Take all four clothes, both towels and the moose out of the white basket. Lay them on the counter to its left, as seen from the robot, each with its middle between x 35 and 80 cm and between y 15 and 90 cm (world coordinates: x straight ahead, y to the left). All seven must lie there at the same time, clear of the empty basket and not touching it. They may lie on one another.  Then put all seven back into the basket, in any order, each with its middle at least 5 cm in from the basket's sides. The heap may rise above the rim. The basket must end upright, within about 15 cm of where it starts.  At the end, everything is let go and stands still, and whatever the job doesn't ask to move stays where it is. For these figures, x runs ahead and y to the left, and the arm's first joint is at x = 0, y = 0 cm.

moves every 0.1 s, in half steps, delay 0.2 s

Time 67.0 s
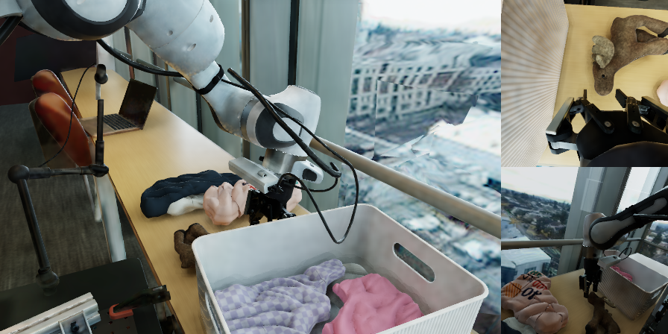C523 R500622427475596486445498584065e440495369

R534340455498536499500
R541366441498538499500
R549386430498538499500
R544420436498544499500
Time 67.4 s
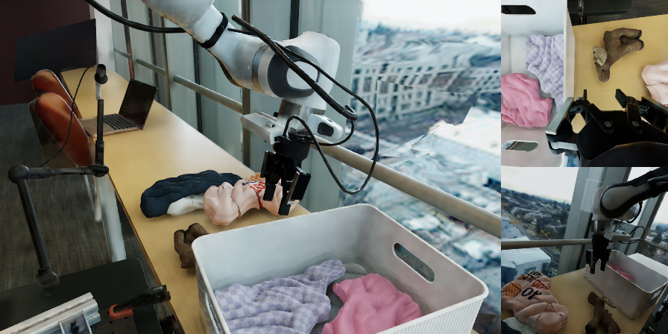C523 R508597422477597489460501591065e437484362

R536446444498550499500
R526468456497554497500
R522478462497556497500
R520484462497556495500
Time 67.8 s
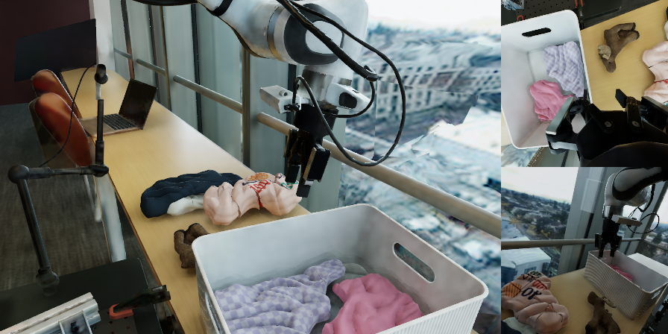C523 R517583412479597492481504598065e436478357

R522486462499556494500
R527488458500556492500
R528490456500558490500
R532492453500558490500
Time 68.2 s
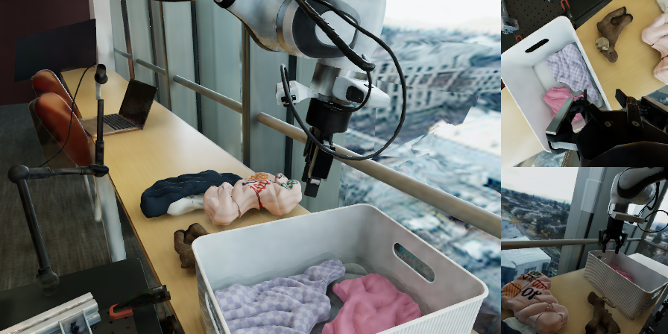C523 R522580406480598495509507599065e436477354

R532496453500558490500
R535498450500556492500
R539502447502556491500
R542502443502556489500
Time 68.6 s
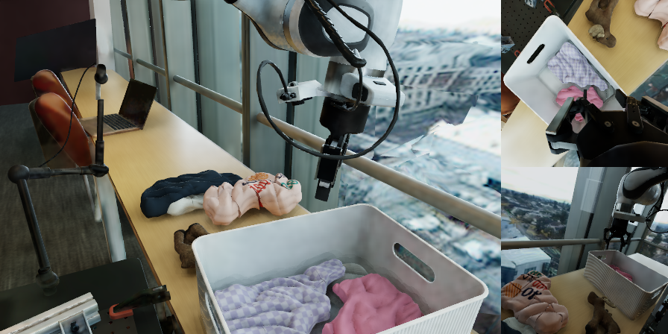C523 R529578398485599497537508593065e435475352

R543504440502558489500
R543504440500558490500
R543502442500558490500
R543502446500554490500
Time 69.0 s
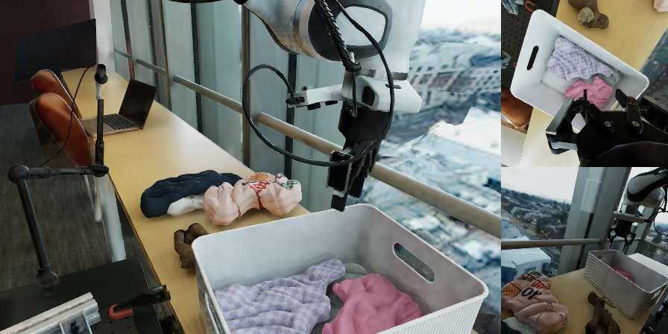C523 R536578388490600499562507578065e436474350

R540504453502548491500
R534506463502540493500
R528508471502534493500
R526508479501528496500
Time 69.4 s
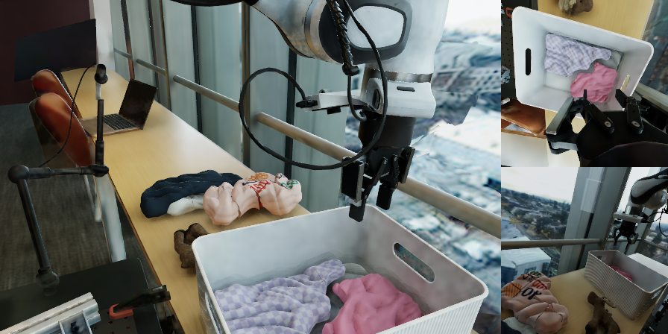C523 R543578379495600499580504559065e436474348

R521510485501524496500
R518510491501518496500
R519512493501516496500
R519514493501514498500
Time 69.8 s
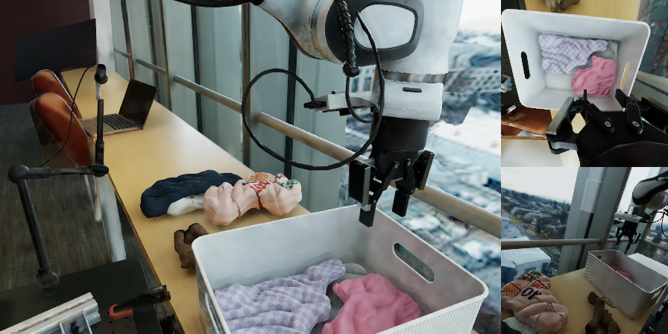C523 R546577374498600499588503547065e437473348

R518514491501514498500
R520514491501514498500
R518512498503510497500
R515512503503506497500
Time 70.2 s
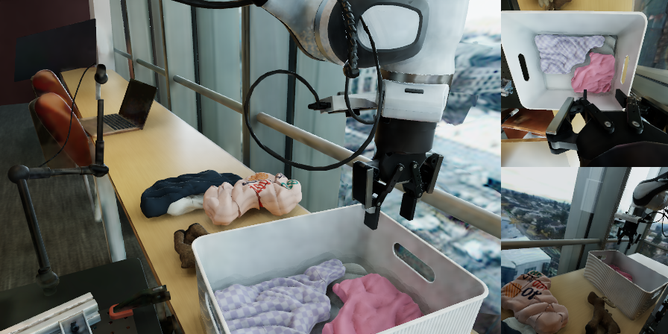C523 R548577371499600498591502541065e437474347

R512510507
R510512508
R508512508
R508512508
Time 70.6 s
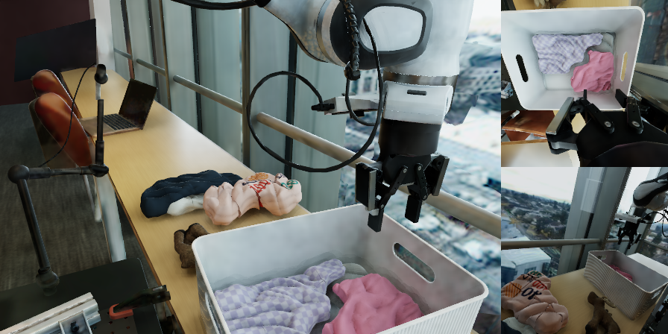C523 R549577370499600499592501538065e437474347

R508510506
R505508505
R505502503
R504498501
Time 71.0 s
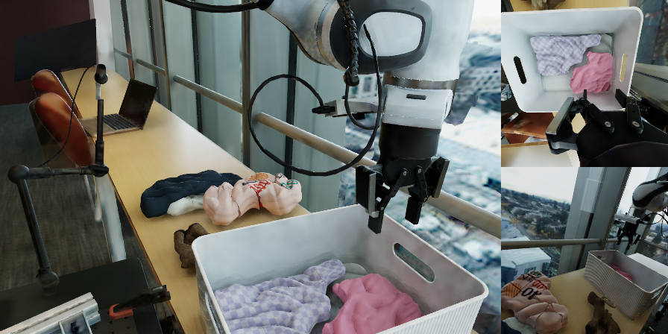C523 R549578371500600500593500537065e438474348

R504496501
R502496501
hold
hold
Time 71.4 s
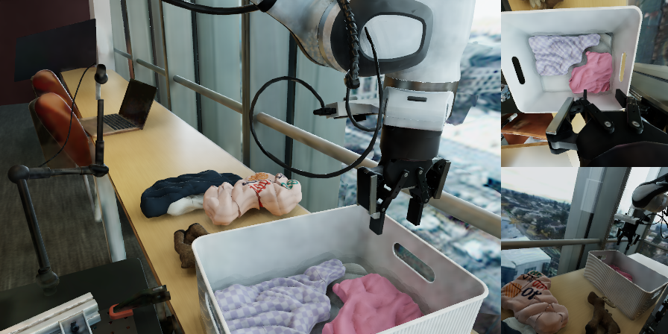C523 R550579371500600500593500537065e438475348

hold
hold
hold
hold
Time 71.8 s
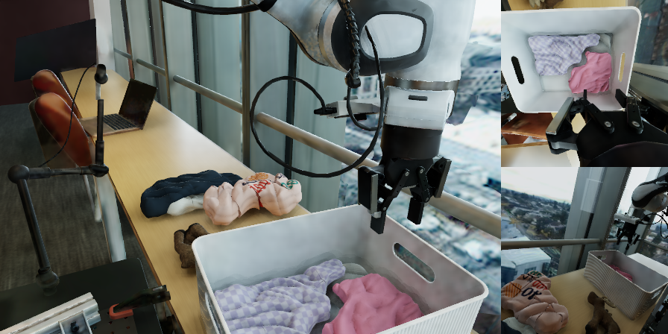C523 R550579371501600500593500537065e438475348

hold
R496528491
R494556483
R492582475
R493600471
R494604468500498498500
R494602468
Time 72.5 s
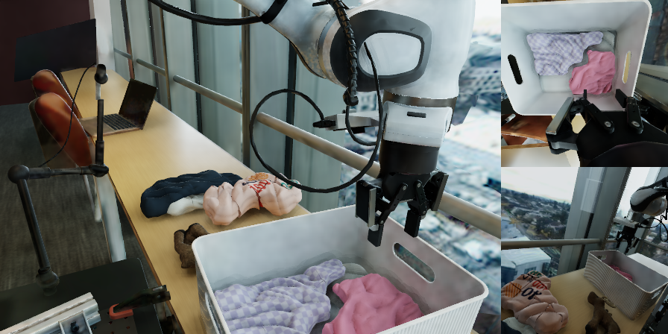C523 R549585370499600499593501538065e440477349

R493600473
R495598479
R493598481
R495598487
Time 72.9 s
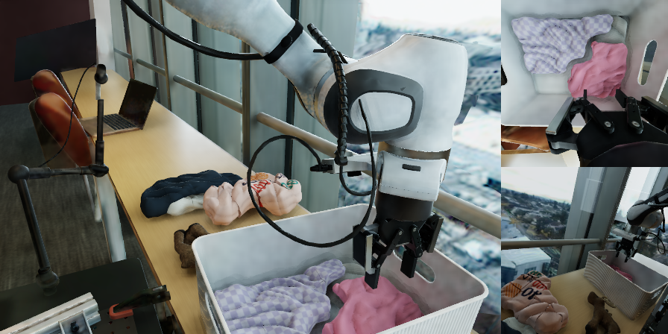C523 R549601365499600498592502539065e443482351

R496600493
R497584497
R500568500
R503552503
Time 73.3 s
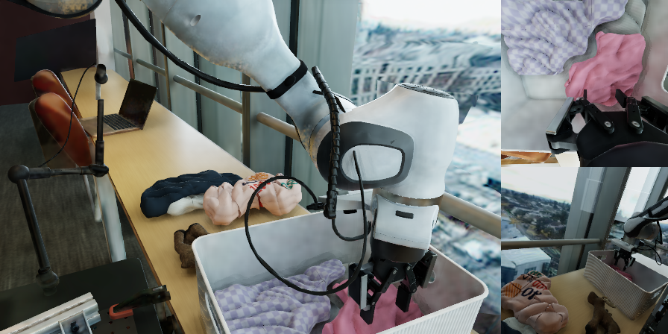C523 R548615362499600498592502539065e447487352

R505538505
R506532507505498497500
R508528506505498497500
R508524506
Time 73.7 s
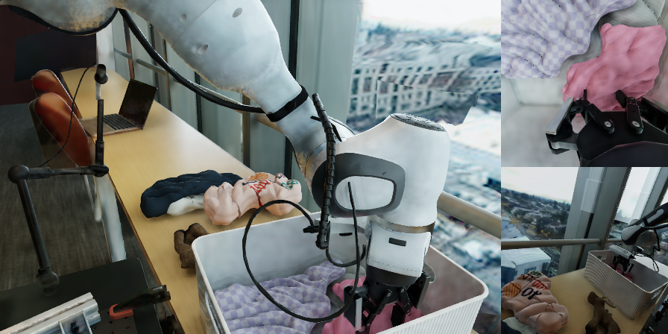C523 R547623362499600497592502539065e450492353

R507518504506500499460
R506510507506500499460
R506506507503500497460
R506502507503500497460
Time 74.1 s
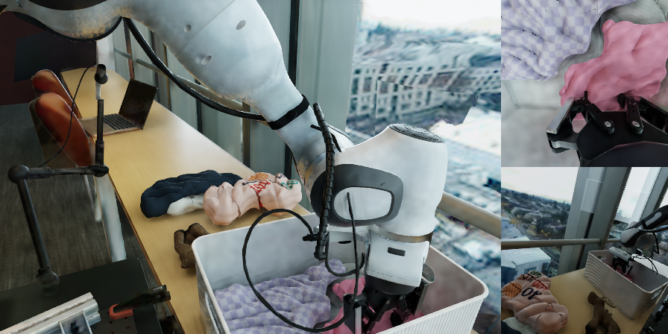C523 R547626362499600498592502539062e451493353

R506502507503500497460
R503502505503500497469
R501502504504500499479
R500502502502500500486
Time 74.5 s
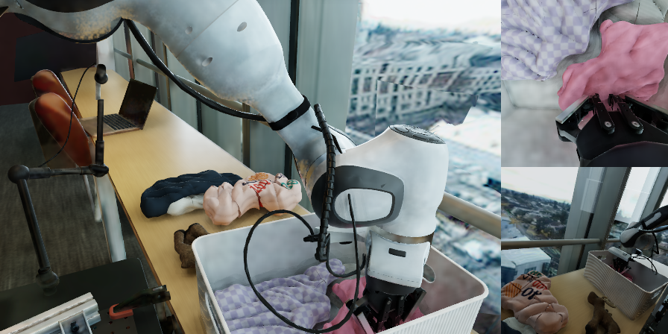C523 R548627362500600498592501540018e451494353

R498500500502500500488
R498500500500500500488
R498500500500500500488
hold
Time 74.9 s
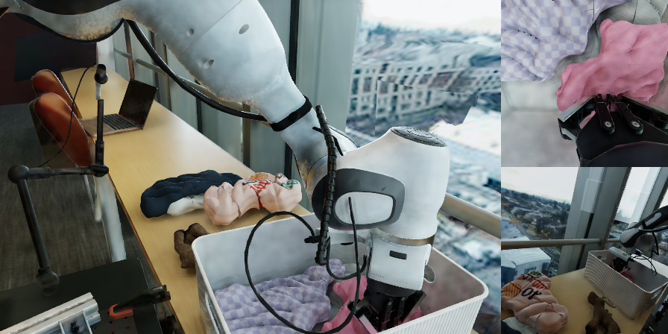C523 R548627363500600500592500539012e451494352

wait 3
R494450508
R489402515
R485356522
R475324525
R470360513497504505490
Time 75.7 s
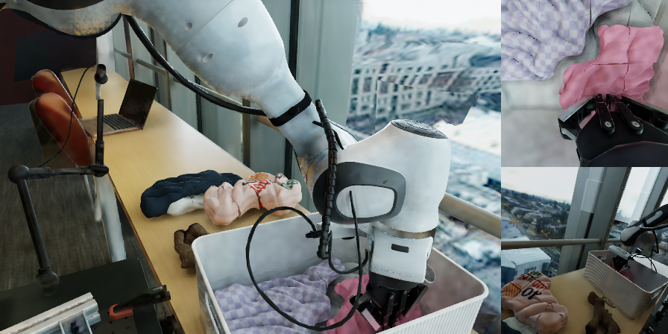C523 R549623364501600500591499540012e450491352

R463360509497504505490
R462362505495506505490
R463350507495506505490
R464334513495506505490
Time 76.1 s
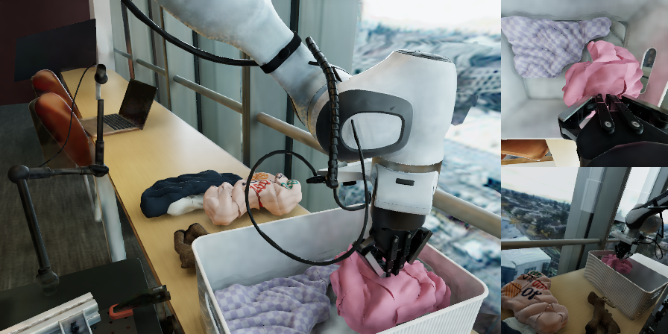C523 R549601369502600502591497541011e443481350

R465326515497506505490
R469322516497506505490
R474350511497506505490
R479378505495506505490
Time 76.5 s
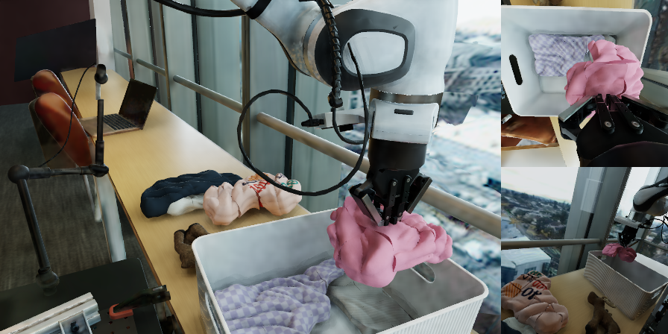C523 R546579373502600501591498541011e435472347

R483428498495506503490
R488464495493506504490
R490488492493506504490
R492494492493506504490
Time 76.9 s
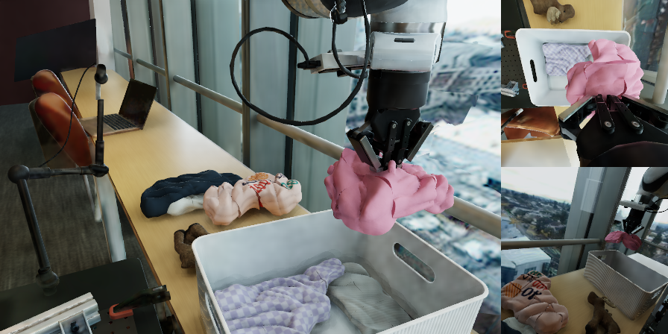C523 R544562375502600503591497541011e430467344

R492494492493506504490
R494494491495506503490
R496494493495504503490
R499494496
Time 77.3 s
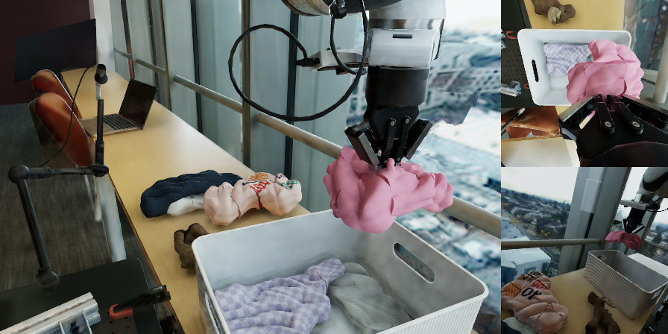C523 R544562374501600501591499540011e430467344

R502496500
R504498501
R504502501
R504504499
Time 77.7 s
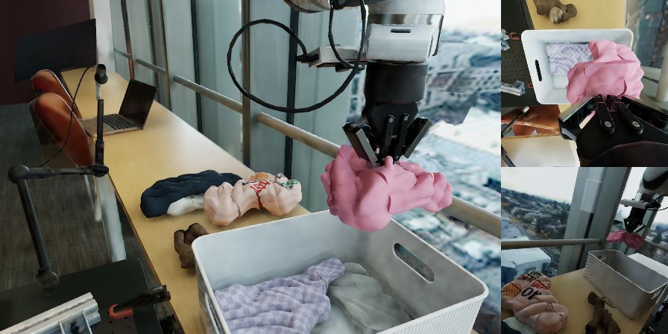C523 R543560374500600499592500539011e429467344

hold
hold
hold
hold
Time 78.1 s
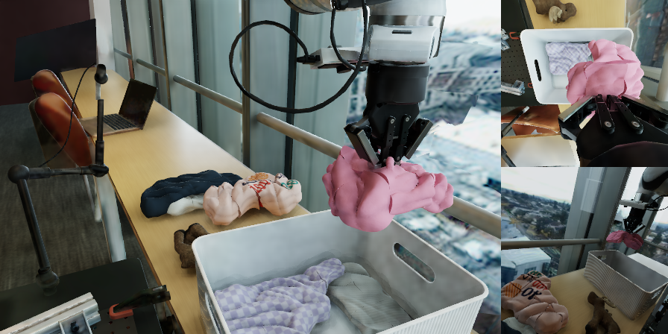C523 R543561374500600499592501539011e430467345

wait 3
R491500529
R483502558
R478504586
R473508601
R474510605
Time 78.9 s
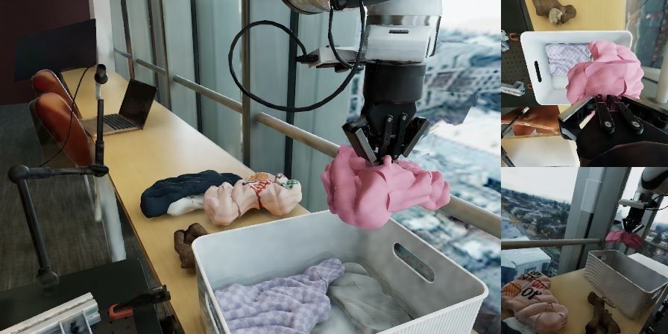C523 R543561377500600499592500539011e430468346

R477512600
R479512598
R480510595500504500490
R480510595
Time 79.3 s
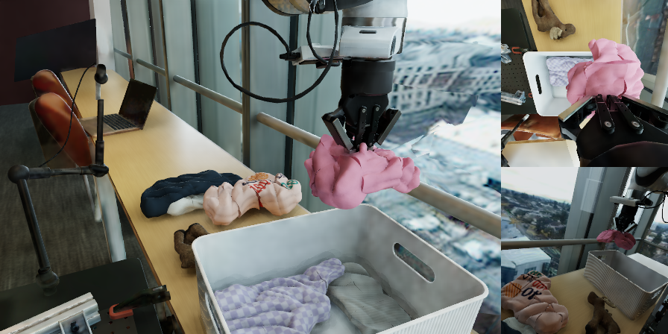C523 R538562392500600499592500540011e429469350

R481510597
R479512600
R479514600
R481524599
